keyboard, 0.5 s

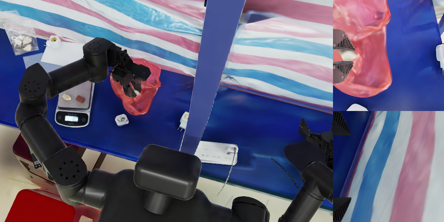R 536 1407 461, -8 59 81, 99 -2 12, 108. L -125 1544 611, 21 97 -13, -52 0 -85, 20. Camera 1572, 0 95 32, 100 0 0

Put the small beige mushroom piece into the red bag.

L> d3 r3 s7 z15
